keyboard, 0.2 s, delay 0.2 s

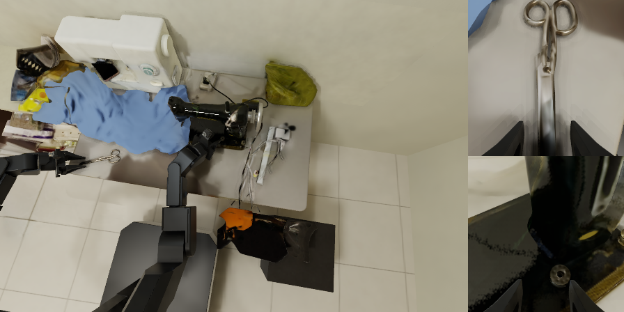R -79 849 315, 55 52 66, 76 1 -65, 36. L -653 881 218, 70 68 21, 28 1 -96, 36. Camera 891, 0 96 27, 100 0 0

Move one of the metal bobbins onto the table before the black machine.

R> d2 x1 L> f1
